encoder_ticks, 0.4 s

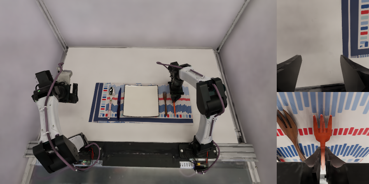R joints 17 112 78 -58 -2 17, 296 -199 28, -3 0 -100, 1 -100 0, 6. L joints 24 63 56 -48 15 26, 236 381 154, 54 -7 -84, -12 -99 1, 70. Camera -168 5 942, 49 1 -87, 2 -100 0
2246,3323,2936,1384,2031,2241,6,2320,2766,2682,1500,2216,2346,70

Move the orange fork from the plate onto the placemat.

2250,3316,2922,1392,2040,2255,0,2320,2766,2682,1500,2216,2346,70
